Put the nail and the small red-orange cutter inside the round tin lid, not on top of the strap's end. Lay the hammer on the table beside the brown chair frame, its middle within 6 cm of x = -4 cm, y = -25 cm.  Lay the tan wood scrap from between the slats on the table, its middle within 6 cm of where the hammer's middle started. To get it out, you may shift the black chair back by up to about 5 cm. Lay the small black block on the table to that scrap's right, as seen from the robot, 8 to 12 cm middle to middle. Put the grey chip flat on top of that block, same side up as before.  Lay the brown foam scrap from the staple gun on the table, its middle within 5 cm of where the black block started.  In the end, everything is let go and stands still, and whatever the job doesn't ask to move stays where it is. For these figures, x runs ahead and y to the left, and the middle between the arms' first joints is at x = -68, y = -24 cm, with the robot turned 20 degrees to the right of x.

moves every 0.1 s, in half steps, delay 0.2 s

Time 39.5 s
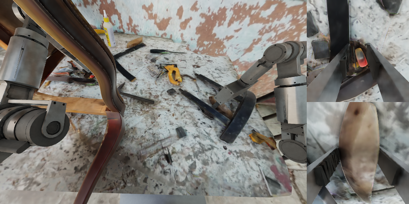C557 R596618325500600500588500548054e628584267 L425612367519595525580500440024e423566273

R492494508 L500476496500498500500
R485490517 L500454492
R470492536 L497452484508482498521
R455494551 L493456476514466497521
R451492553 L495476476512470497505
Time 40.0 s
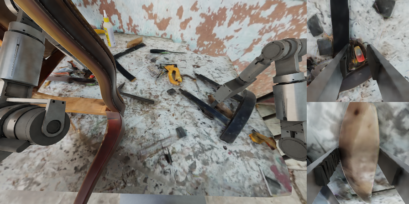C557 R593617330500600500588500548054e625580270 L424604365517594529584501446040e425567272

R451494555 L495484480510474497500
R455472549 L497492488506486498500
R458448540 L500500498
R450438525502502500490
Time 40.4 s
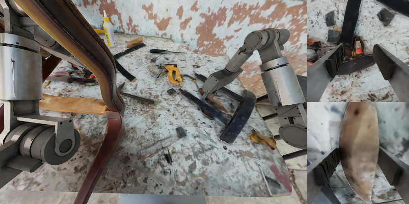C557 R583615340500600500588500548054e619570276 L423600361513591538592503462045e429573266

R444438507502506500490
R430456468500512500490
R420472435500518500490
R414486421500518500490
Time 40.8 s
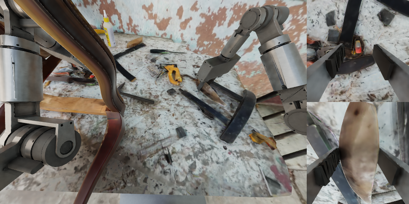C557 R572603343500600500590500544054e611559280 L423600361513591539593503462045e429574266

R413496419500518500490
R415500419500520500490
R415500417500520500490
R413500417500520500490
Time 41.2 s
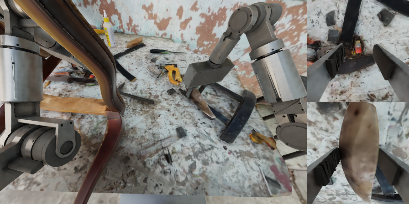C557 R554601326500600500595500530054e599559270 L423600361513591539593503462045e429574266

R413500415500520500490
R415506417500520500490
R415514417500518500490
R420536421500516500490
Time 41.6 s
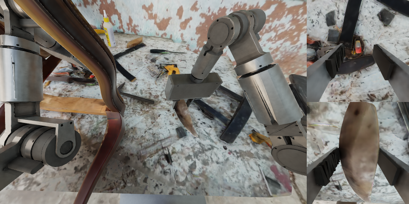C557 R535601308500600500599500513054e587559258 L423600361513591539593503462045e429574266

R428554428500516500490e480508463
R449550445498512500490e493510480
R470542468500508500490
R483536481
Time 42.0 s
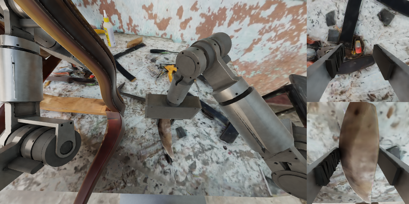C557 R519609293500600500600500500054e581559249 L423600361513591539593503462045e429574266

R494530492
R498516498500500500517
R502504500500500500517e509502515
R502502500500500500510e507502514
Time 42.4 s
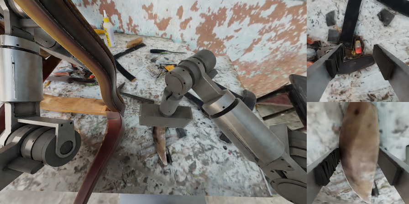C557 R515616289500600500600500497057e580561246 L423600361513591539593503462045e429574266

R502500504
hold
hold
hold
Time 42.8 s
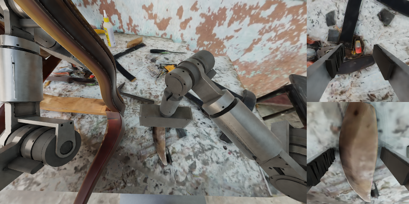C557 R516617289500600500600500497071e581561248 L423600361513591539593503462045e429574266

hold
hold
R504478500
R508456502500498500500
R539462510500486500495
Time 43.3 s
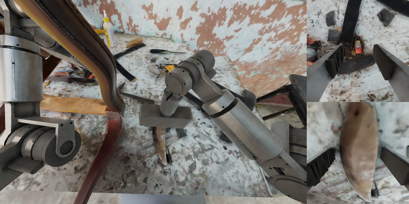C557 R516616289500600500600500497071e582562248 L423600361513591539593503462045e429574266

R571474516500476500495
R595484524500470500500e564554538
R611486528500464500500e581554549
R620488535502462500500
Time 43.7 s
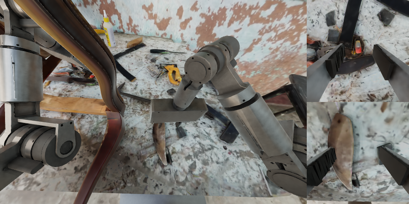C557 R527608291500600500599500511068e587566251 L423600361513591539593503462045e429574266

R616488531502464500500
R617488529500464498500
R620488531500464500500
R620486531502464500500
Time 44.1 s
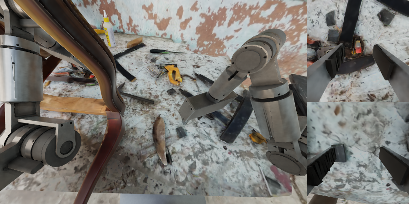C557 R552605297500600500592500540067e605576261 L423600361513591539593503462045e429574266

R616486531500464500500
R603490528500470500500
R587492523502476500500
R549508513500486500500
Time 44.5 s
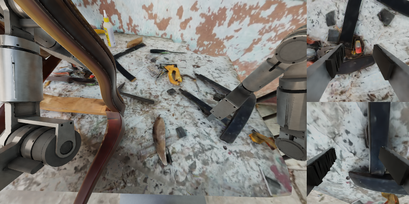C557 R577602303499600500576501564067e623580269 L423600361513591539593503462045e429574266

R522526505500494498500
R508518500
R502504500
hold
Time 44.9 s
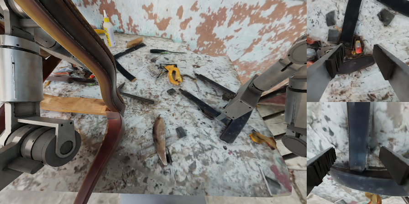C557 R587604306500600500570500572067e632583271 L423600361513591539593503462045e429574266

hold
R500516500
R500534500
R502538498
R502534498
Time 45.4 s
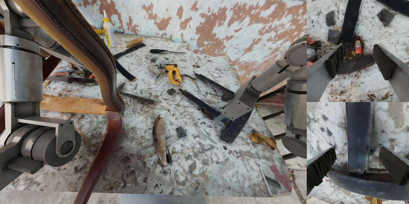C557 R587606306500600500570500572067e633584270 L423600361513591539593503462045e429574266

R500520498500500500460
R500506498500500500460
R500502500500500500460
R500502500500500500462
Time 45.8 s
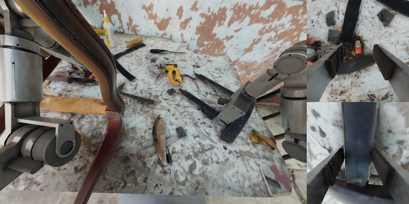C557 R587612306500600500570500572041e635586267 L423600361513591539593503462045e429574266

R500500500500500500462
R500500500500500500462
R508498492
R515494485500498500490
R521494479500496500490
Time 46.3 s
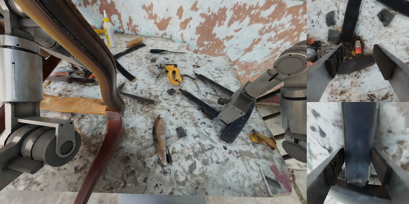C557 R587612305500600501569500572039e636587267 L423600361513591539593503462045e429574266

R525498477500494500490
R523504479500494500490
R519508481
R509504490498498500528
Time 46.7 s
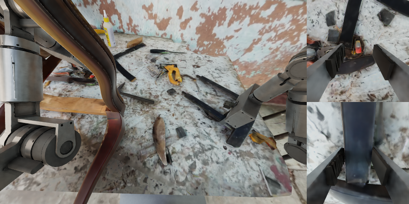C557 R592611300500600501566500575039e639589266 L423600361513591539593503462045e429574266

R502502498498500500528
R500500500500500500518
hold
hold
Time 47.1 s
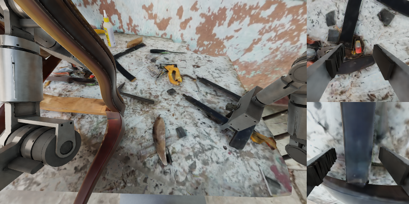C557 R593612299500600500566500575066e640589265 L423600361513591539593503462045e429574266

hold
R502476502500502500500
R502452502500504500500
R509462515500520500461
R521478525500534500461
R532492536498552500485
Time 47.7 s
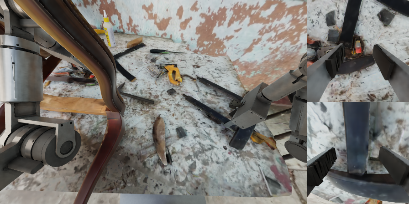C557 R594606300500600500569500572054e639587267 L423600361513591539593503462045e429574266

R540502544496564500500
R543506545496566500500e517492511
R543506547496568500500e517492513
R543506549496568500500
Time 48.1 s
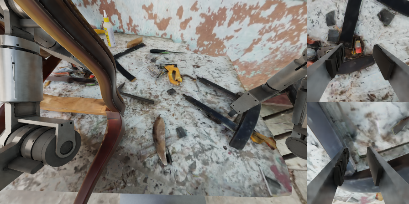C557 R602605308500600497593501537028e639585269 L423600361513591539593503462045e429574266

R543506547496570500500
R538506538496558500500
R530504534496548500500
R519516521498530500500
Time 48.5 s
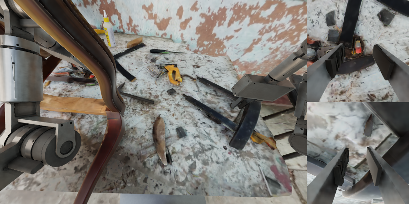C557 R611606318499600495599501486028e641584271 L423600361513591539593503462045e429574266

R508526506500512500500
R502516500
R500504500
hold
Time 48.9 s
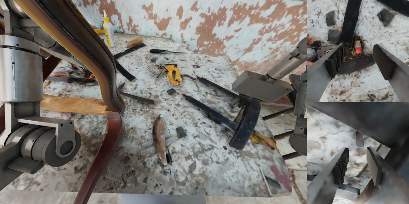C557 R614610322498600494595500467028e642584271 L423600361513591539593503462045e429574266

hold
R504510500500494500500
R506522500500486500500
R504526500498490500500
R502524498
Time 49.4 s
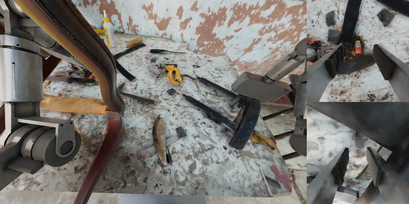C557 R615612322498600494596500471028e642585270 L423600361513591539593503462045e429574266

R500522498
R500522498
R500512498500500500482
R500502500500500500482
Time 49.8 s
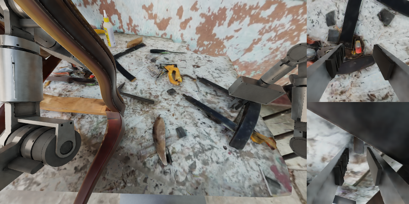C557 R615617322498600493596500473028e644587268 L423600361513591539593503462045e429574266

R500500500500500500495
hold
R500500500500500500495
R500500500500500500495
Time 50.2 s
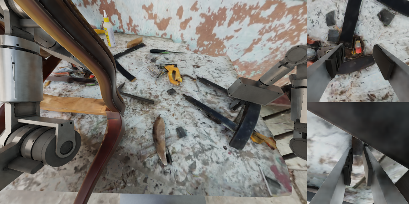C557 R615618322498600493596500473015e644587268 L423600361513591539593503462045e429574266

R490492495500500500505
R481484489
R479458489
R480436491
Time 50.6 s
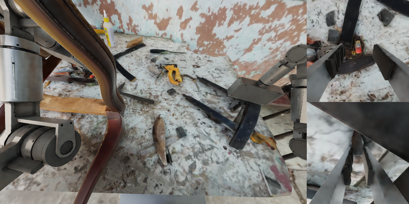C557 R614616321498600493596500473015e642587268 L423600361513591539593503462045e429574266

R459436482502492500500
R438444470502486500500
R414464457500476500500
R399480450500470500500
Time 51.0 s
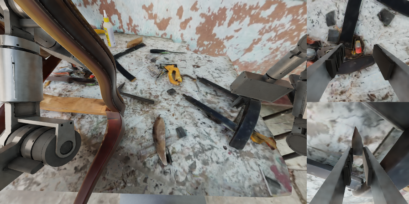C557 R606605317498600493597500477015e636583271 L423600361513591539593503462045e429574266

R391490446500468500500
R391496444500468500500
R393498444500468500500
R391498444500468502500
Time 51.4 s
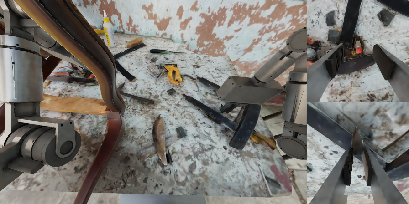C557 R582601304500600493600500501015e620580267 L423600361513591539593503462045e429574266

R393504444500468502500
R395510444500468500500
R399528446500470500500
R405546448500472500500
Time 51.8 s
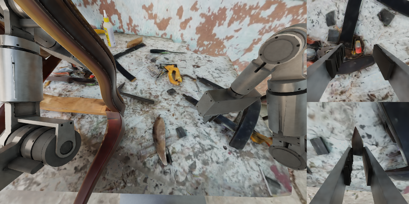C557 R562601294501600493598500522015e608578262 L423600361513591539593503462045e429574266

R430546460500478500500
R454538471500484500500
R477534485500492500500e500506496
R492530494e510508503
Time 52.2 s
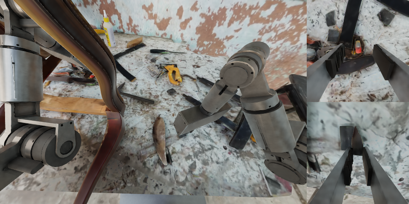C557 R544610285502600494592500540015e600577255 L423600361513591539593503462045e429574266

R500518500500500498514
R500506498500500498512
hold
hold
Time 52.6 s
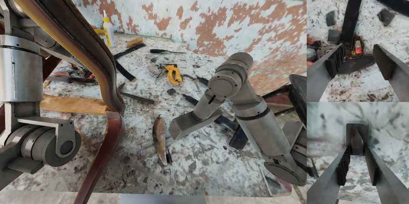C557 R542615283503600494591500542025e600578254 L423600361513591539593503462045e429574266

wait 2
R504472500
R506442500
R532424498504500506500
R562412496508500508500
